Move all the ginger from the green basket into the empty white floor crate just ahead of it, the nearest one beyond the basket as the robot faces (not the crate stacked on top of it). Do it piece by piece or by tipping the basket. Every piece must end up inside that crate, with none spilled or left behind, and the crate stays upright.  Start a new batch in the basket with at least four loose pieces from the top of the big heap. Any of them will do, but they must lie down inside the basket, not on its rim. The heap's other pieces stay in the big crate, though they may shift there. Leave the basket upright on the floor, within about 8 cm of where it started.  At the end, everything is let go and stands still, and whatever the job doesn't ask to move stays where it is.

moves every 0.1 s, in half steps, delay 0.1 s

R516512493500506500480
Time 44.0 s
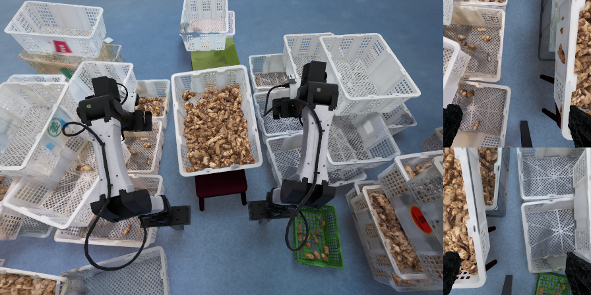C562 R551650366495587548600502507094 L414653353497590544600500506094

R533524486500510500480
R566546470500522502465
R585552457506528502475
R599562448510532501487
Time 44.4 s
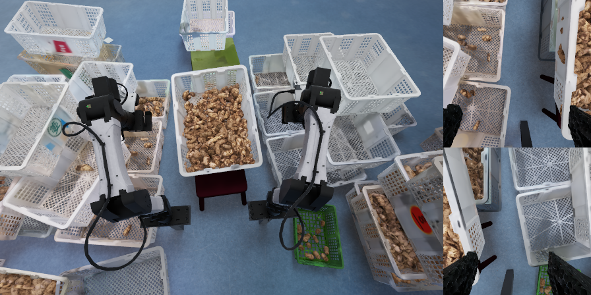C562 R561659361500590543600503492051 L414653353497590544600500506094

R603570448514532499500
R605576448516532499500
R605578450518530497500
R603578450518530493500
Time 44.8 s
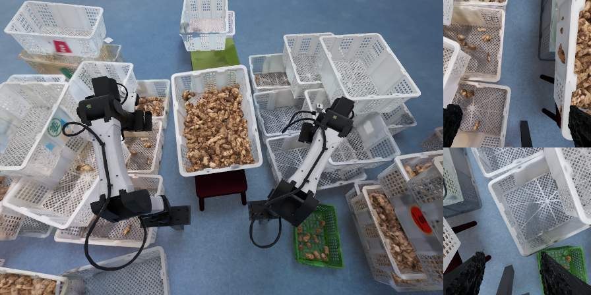C562 R579675347509591540594506466050 L414653353497590544600500506094

R601578448521528491500
R600578444521528487500
R602576440521530485500
R598574436521528483500
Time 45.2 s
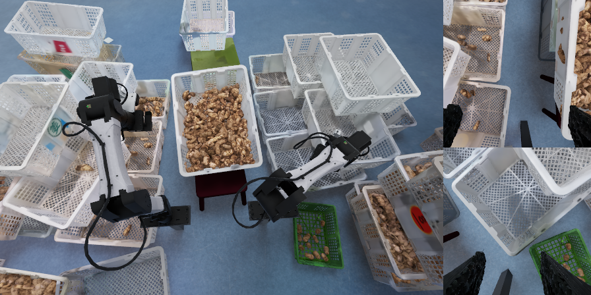C562 R594693333518590539583508444050 L414653353497590544600500506094

R601574430521530481500
R597578424519530481500
R593582418517530481500
R590580411517530479500
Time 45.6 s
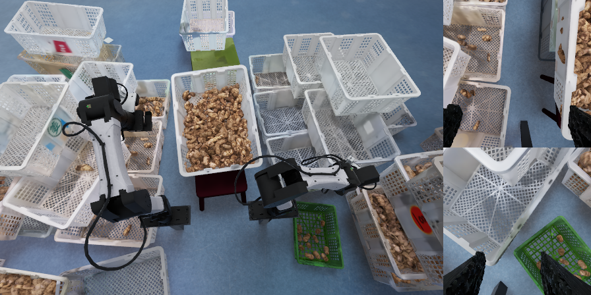C562 R608712314530588537564510424050 L414653353497590544600500506094

R588576403516530475500
R583574397514532473500
R577572391512532471500
R571570384512532469500
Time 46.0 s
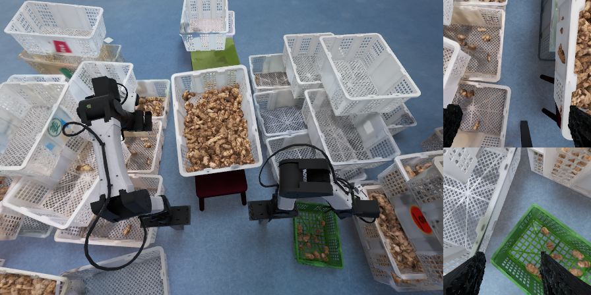C562 R616728294542585532543513411050 L414653353497590544600500506094

R568568378510532467500
R560566373508534464500
R556564371506534462500
R548564369504534460500
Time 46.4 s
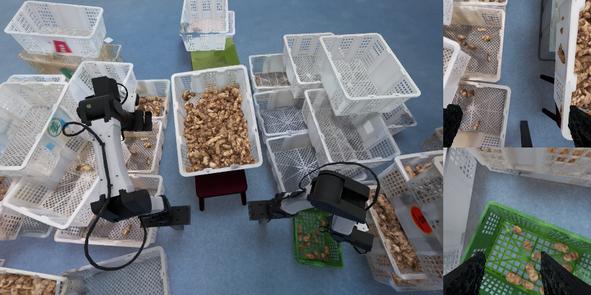C562 R620745272554581524520515403050 L414653353497590544600500506094

R545564365503534458500
R547556361499534456500
R549548355495534454500
R542534370495528456500
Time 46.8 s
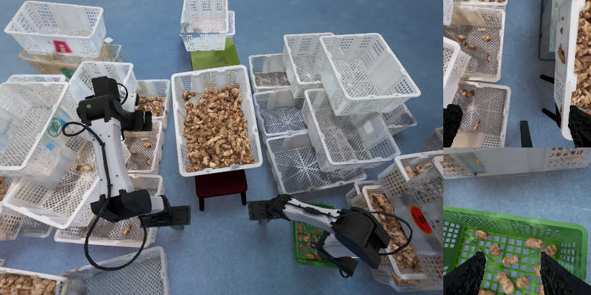C562 R620759254565575513501516401050 L414653353497590544600500506094

R531528388497524460500
R525514419496516466500
R522506441498510472500
R522494469499504478500
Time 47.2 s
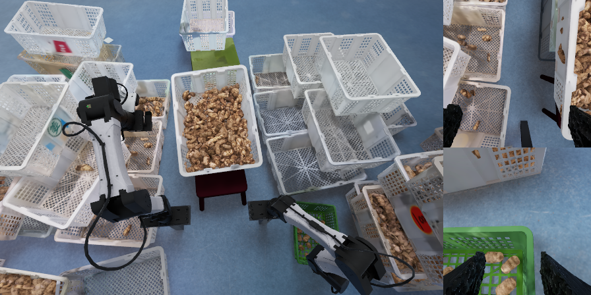C562 R621767238575566501488514402050 L414653353497590544600500506094

R521488485499498484500
R518486495501496488500
R514490501503496490500
R512490501503496490500
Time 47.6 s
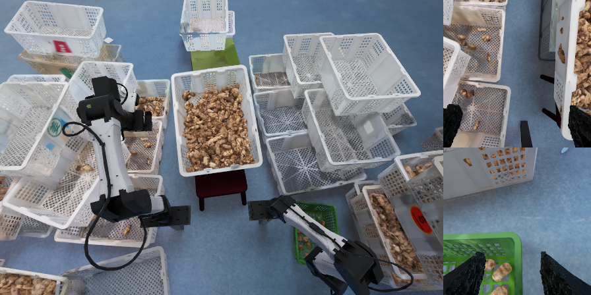C562 R622766237577564500488514402050 L414653353497590544600500506094

R512492501503496490500
R510494501502496492500
R506498500
hold
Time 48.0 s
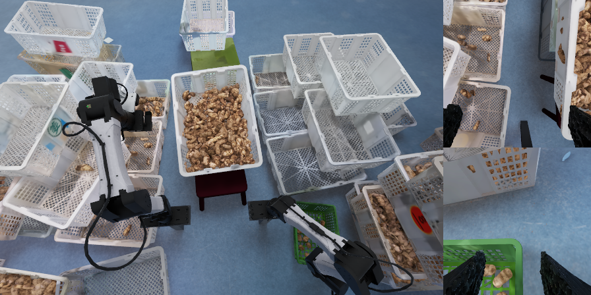C562 R624765237579561501490515402050 L414653353497590544600500506094

hold
hold
hold
hold
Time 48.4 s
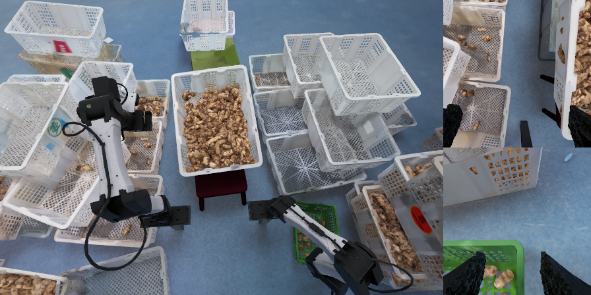C562 R624765237579561502491515402050 L414653353497590544600500506094

hold
R500514502
R502528502
R506550504
R510562505
R514556503
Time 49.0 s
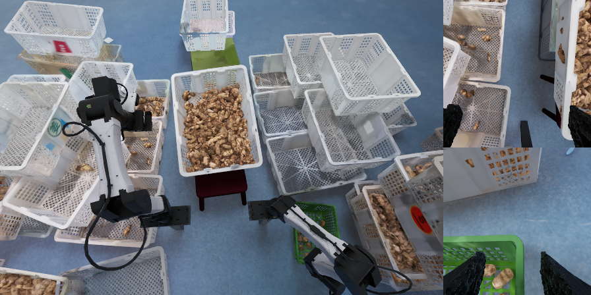C562 R623772237579561503490517402050 L414653353497590544600500506094

R516544501
R518530499494500500500
R518524495494500500500
R512518497494500502490
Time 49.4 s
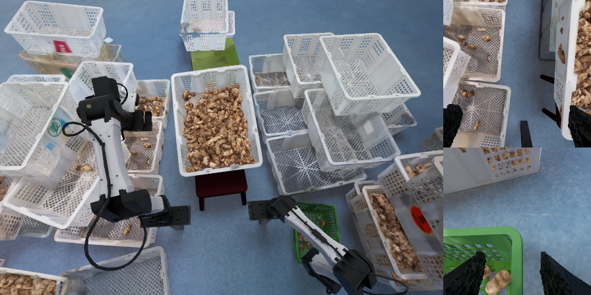C562 R625779237580560503491517402048 L414653353497590544600500506094

R508514499496500502490
R504508500496500502460
R504506502496502504460
R502504502496502504477
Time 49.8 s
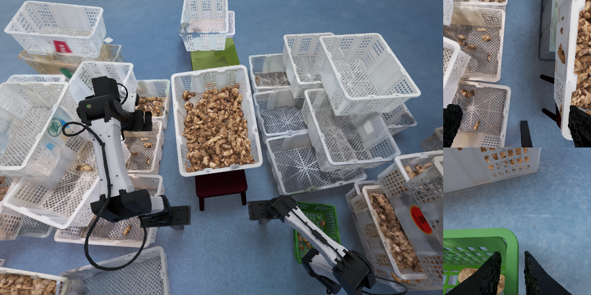C562 R626780237580559502491516402012 L414653353497590544600500506094

R500506506498502504489
R500506506500500504489
R500506506500500504489
R498508506
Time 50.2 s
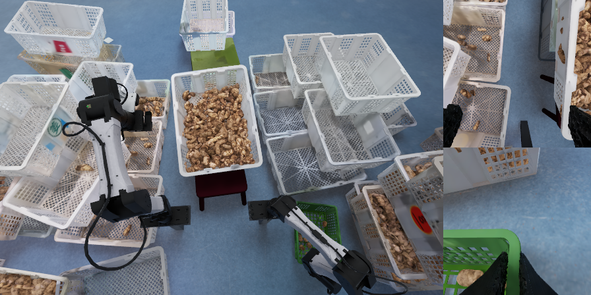C562 R626780237580559502491515402012 L414653353497590544600500506094

R498506506
R498506506
R498506506
R496506506
R496506504
R496506504
R498506504
R498506506
R498506504
R498506504
R496506506
R496506504
R500488504
R504472502
R512444501498496502490
R520416497496494502490
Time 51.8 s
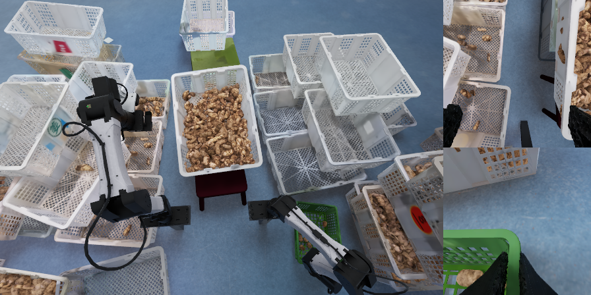C562 R627779238579562501491514401012 L414653353497590544600500506094

R528382496492488503490
R536358494490482503490
R528340500490480503490
R513336511492480503490
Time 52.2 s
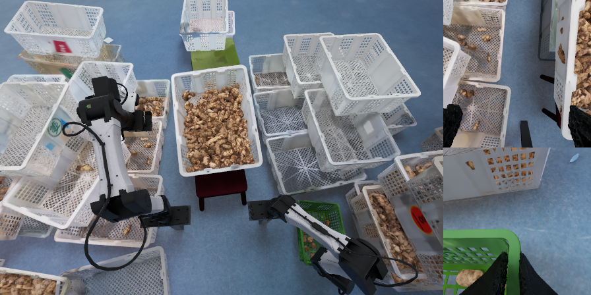C562 R632761237577563501497505400012 L414653353497590544600500506094

R492342528500484506490
R484348537504488506490
R483350547508490504490
R485350551508490502490
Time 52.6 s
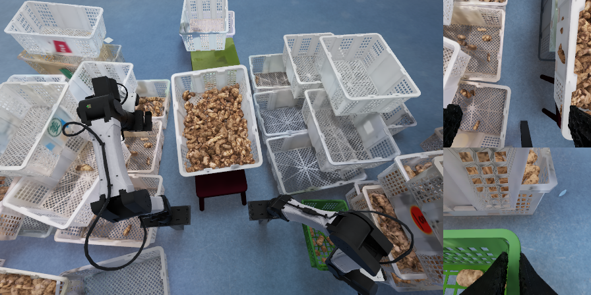C562 R633736238577564502503499400012 L414653353497590544600500506094

R486350557506490498490
R486352563506490498490
R488354569504488496490
R489356573502486496490
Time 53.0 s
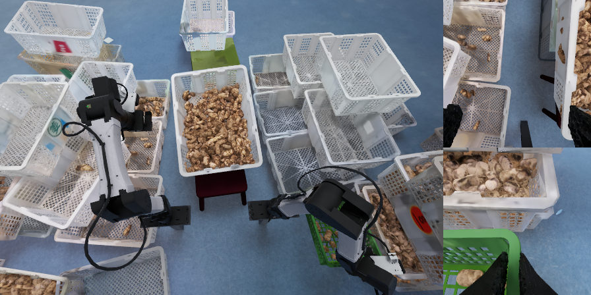C562 R634713246579562504509496400012 L414653353497590544600500506094

R495352576498486494490
R499344574493484490490
R501336576487482485490
R499336580485482485490
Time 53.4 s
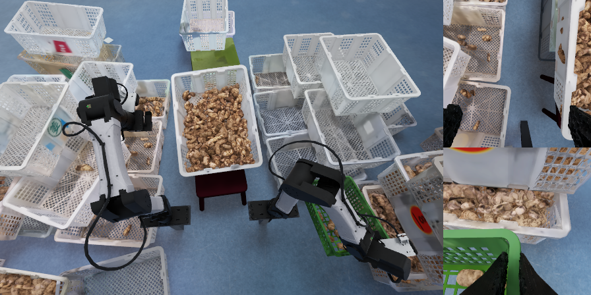C562 R635692260580560509519490402012 L414653353497590544600500506094

R493342588483480487490
R488344593479478487490
R480352597477476487490
R474356601473474488490
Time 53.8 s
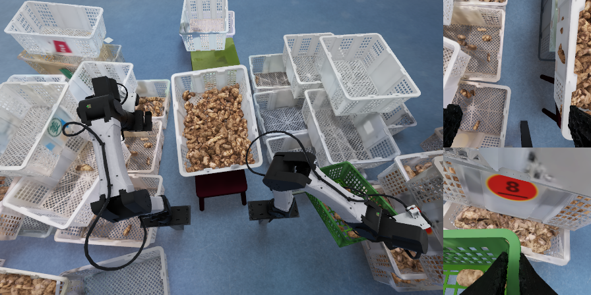C562 R636675274581558514530480407012 L414653353497590544600500506094

R469364606471472488490
R465370610467470488490
R465380616465470488490
R465388616463470488490
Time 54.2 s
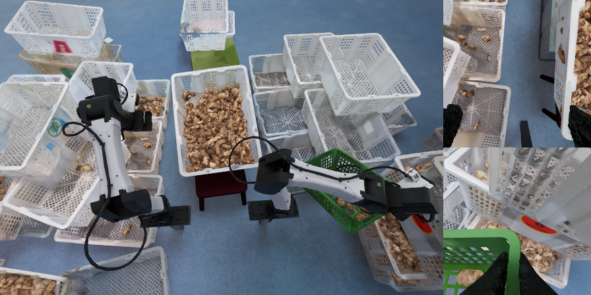C562 R634658298577559523550465421012 L414653353497590544600500506094

R469396614463472486490
R475402611463476484490
R483416607463480484490
R491428608461482484490
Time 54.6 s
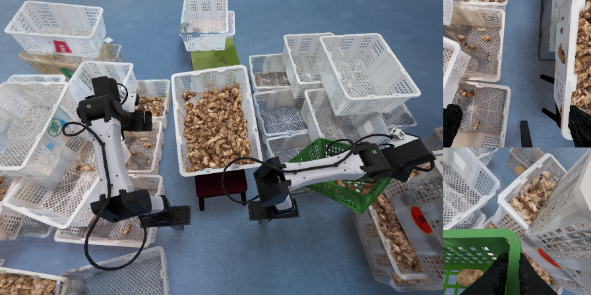C562 R630649324573561529565450442012 L414653353497590544600500506094

R493438606461486482490
R494438604461490480490
R492444602463494476490
R492448600464496474490
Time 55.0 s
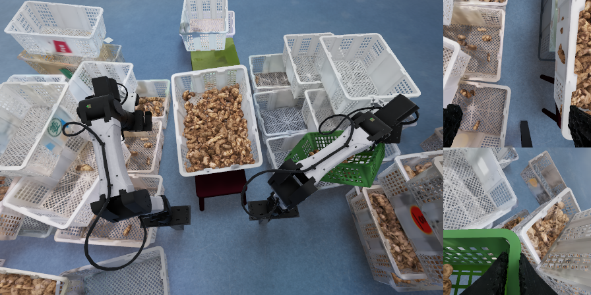C562 R628647346571564528570439462012 L414653353497590544600500506094

R486462595466500472490
R484470593466502470490
R483476577470506468490
R484476561474508468490
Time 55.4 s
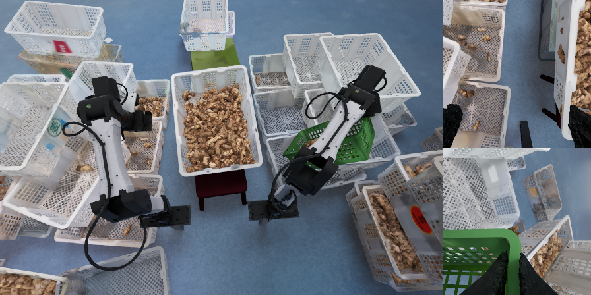C562 R623651369574564522567428483012 L414653353497590544600500506094

R494470534482512471490
R503458516488512473490
R512448493497514478490
R515442479501512482490
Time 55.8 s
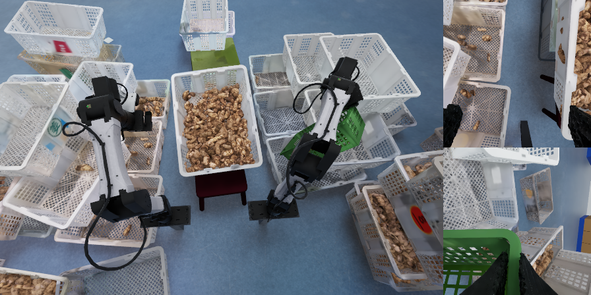C562 R619655379578561516562422492012 L414653353497590544600500506094

R516444473505512484490
R514444475505510486490
R513448477505508488490
R511448477505508488490
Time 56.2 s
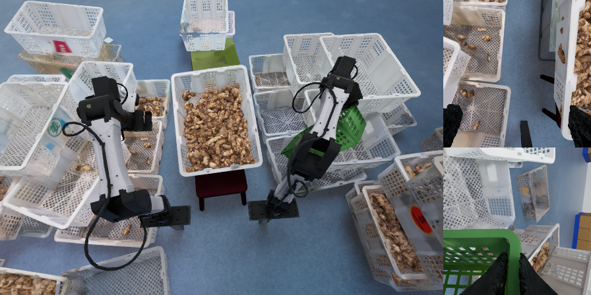C562 R620653378580559514560421491012 L414653353497590544600500506094

R509456479505506490490
R505468480502504492490
R501478484
R501482486
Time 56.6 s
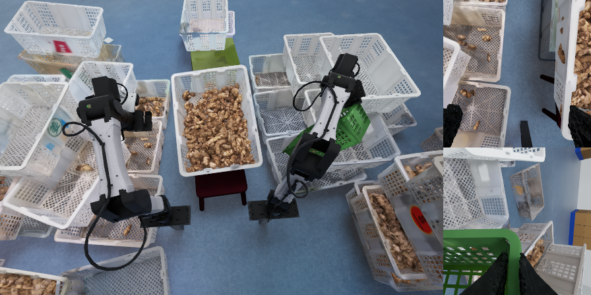C562 R621650377582556513557419489012 L414653353497590544600500506094

R499484488
R500488492
R500496496
R500504500
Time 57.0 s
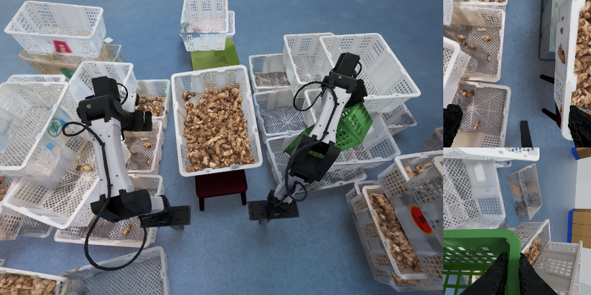C562 R621647376583554514556418487012 L414653353497590544600500506094

R500506502
R500506502
R500506502
R500506502
R500506502
R500506502
R500506502
R500506502
R493514516494500500490
R486524529490498497490
R475542555481498491490
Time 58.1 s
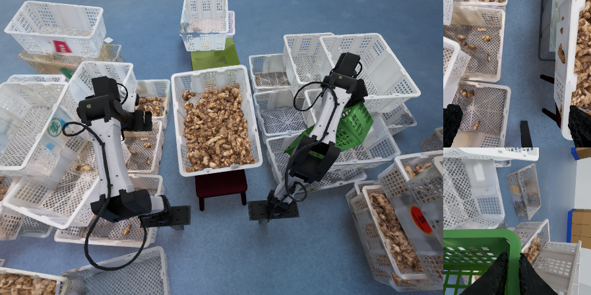C562 R620647376584553513555417489012 L414653353497590544600500506094

R463564578473496486490
R452586593467496482490
R450592595465496478490
R449594583468498474490
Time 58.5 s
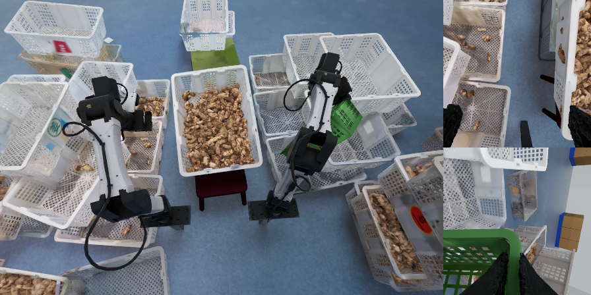C562 R611658390586550511549413506012 L414653353497590544600500506094

R449600573468498472490
R448610563466498470490
R448614557464498468490
R449616549460498467490
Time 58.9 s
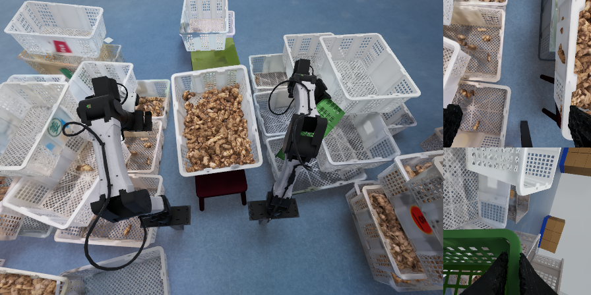C562 R602674401591541508539410521012 L414653353497590544600500506094

R449618543458496465490
R456608529458494467490
R461600518456494467490
R467588510456494469490
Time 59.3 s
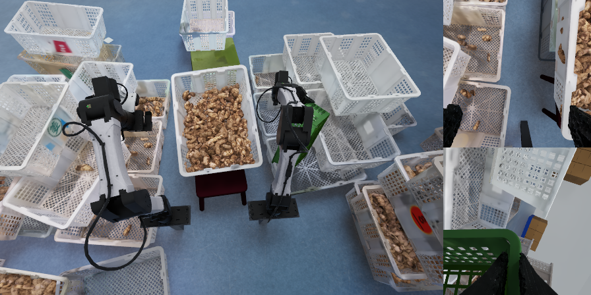C562 R595689407594533507529410534012 L414653353497590544600500506094

R470582506454494469490
R472580500452494473490
R474580496449494475490
R479576491447494477490
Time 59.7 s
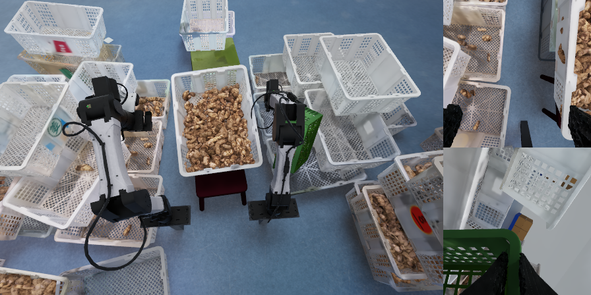C562 R591698410596526507520414547012 L414653353497590544600500506094

R481574487445494477490
R483570483443494478490
R485568483443494480490
R487566481443496480490
